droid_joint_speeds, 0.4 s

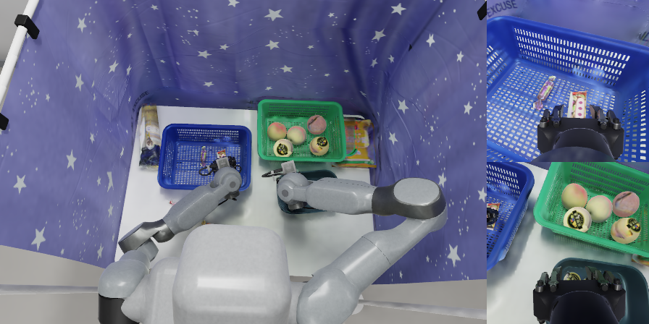R joints 38 40 -105 118 125 -14 51, 445 -210 117, 40 -4 -91, 28 -94 17, 49. L joints 37 -78 22 -83 -75 18 -74, 540 57 23, 59 18 -79, 34 -94 5, 55. Camera 29 -48 1416, 34 1 -94, 5 -100 1

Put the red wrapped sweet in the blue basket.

[-0.06, 0.07, 0.00, 0.10, -0.10, 0.02, -0.04, 0.46, 0.11, 0.17, 0.00, -0.42, -0.02, 0.04, -0.18, 0.37]
